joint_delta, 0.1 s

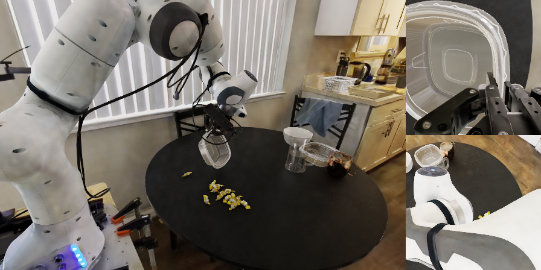R joints -18 39 35 -102 15 129 -22, 597 240 171, -20 50 -84, -35 77 54, 9. Camera 51 -508 583, 52 75 -41, 82 -57 1

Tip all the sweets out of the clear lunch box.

R645510396562328532606499
